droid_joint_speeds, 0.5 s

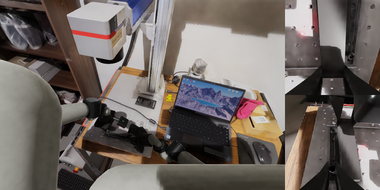R joints 13 21 -37 -97 -17 0 -34, 384 125 44, 26 87 -42, 97 -25 7, 8. L joints -33 50 -63 -94 -28 22 -58, 440 225 48, -2 2 -100, -97 25 2, 29. Torso joints 720. Base. Camera 66 60 692, 69 -2 -73, 0 -100 2

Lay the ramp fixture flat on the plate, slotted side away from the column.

[0.00, 0.01, 0.01, 0.04, -0.02, 0.01, 0.01, 1.00, 0.00, 0.00, 0.00, 0.00, 0.00, 0.00, 0.00, 0.80, 0.000, 0.000, 0.000, 0.000]
